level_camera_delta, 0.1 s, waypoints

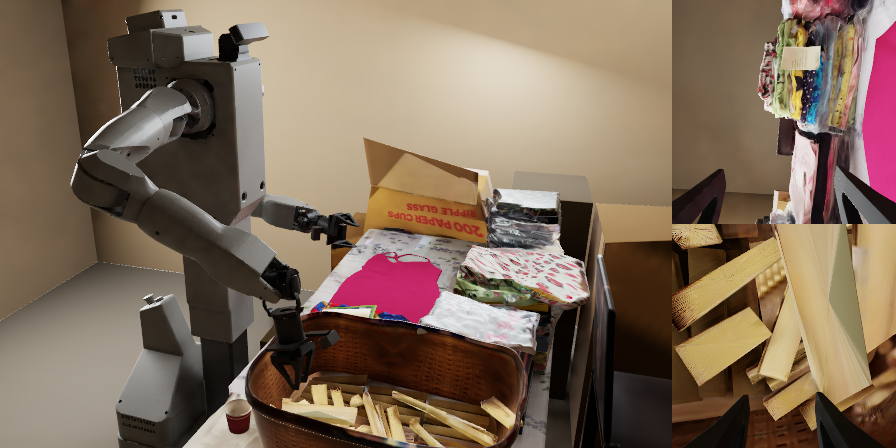R -78 772 1147, 18 96 -23, -41 -14 -90, 40. L 59 739 1914, 73 2 -68, -8 99 -6, 67. Camera 961, 0 34 94, 100 0 0

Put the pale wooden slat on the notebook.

R498506500502502496497 L502498500500500501501
